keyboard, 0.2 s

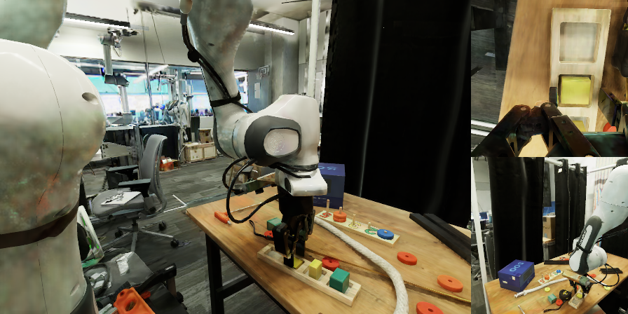R 121 326 459, -1 100 0, 69 0 73, 43. Camera 355, -1 21 98, 100 3 0

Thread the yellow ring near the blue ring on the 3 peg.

> r17 s2 q1 x1
